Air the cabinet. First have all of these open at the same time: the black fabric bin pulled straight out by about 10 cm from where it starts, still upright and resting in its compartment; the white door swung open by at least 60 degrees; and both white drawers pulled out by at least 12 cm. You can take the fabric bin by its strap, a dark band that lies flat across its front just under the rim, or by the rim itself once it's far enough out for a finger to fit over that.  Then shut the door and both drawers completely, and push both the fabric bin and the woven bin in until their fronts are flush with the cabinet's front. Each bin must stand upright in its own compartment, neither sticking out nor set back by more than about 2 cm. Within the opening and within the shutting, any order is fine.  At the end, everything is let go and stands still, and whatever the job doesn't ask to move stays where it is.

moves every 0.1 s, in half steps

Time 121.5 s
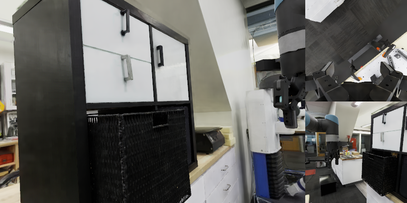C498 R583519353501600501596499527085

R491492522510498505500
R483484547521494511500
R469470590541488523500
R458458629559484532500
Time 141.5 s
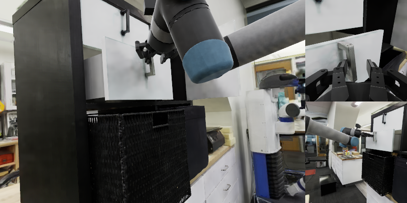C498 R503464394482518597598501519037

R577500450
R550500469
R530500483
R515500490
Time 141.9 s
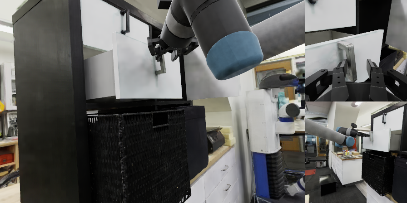C498 R511464388481518597598501519037

R511500494
R508500497
R506500498
R504500499
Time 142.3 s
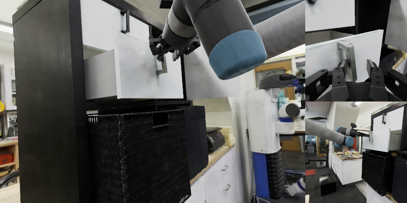C498 R512464387482517597598501518037

hold
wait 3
R491498486
R479498472
R480472452
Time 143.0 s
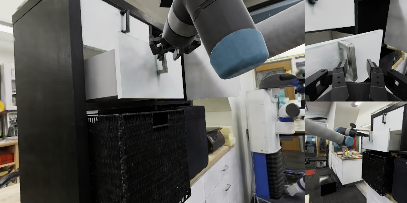C498 R512464386482517597598501518037

R483446438
R487404437
R491370441
R484334463
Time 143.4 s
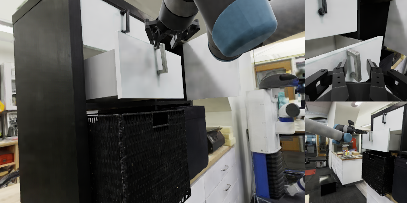C498 R511455379483517597598500518037

R477312485
R446318520
R414332551
R381370581
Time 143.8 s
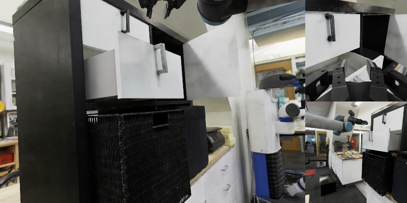C498 R505433380483517597598501517037

R357402604
R360436618
R370460627
R401480624
